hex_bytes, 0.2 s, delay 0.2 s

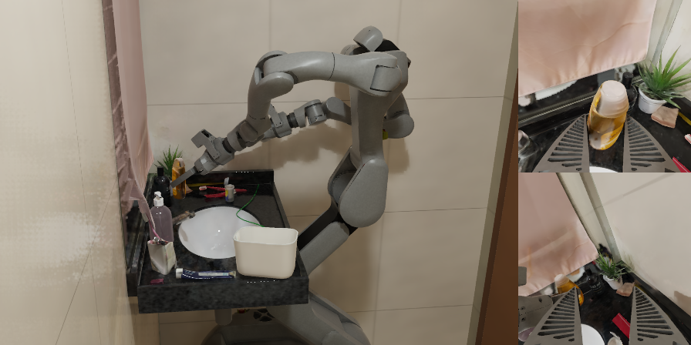R -112 626 2020, -93 38 5, 20 37 91, 90. L -282 718 1881, -74 61 26, 34 0 94, 61. Camera 836, 0 34 94, 100 0 0

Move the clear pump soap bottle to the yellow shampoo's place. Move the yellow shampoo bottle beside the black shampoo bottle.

8178227F97F180580F3BA7F48588787D77FF7FBD2F
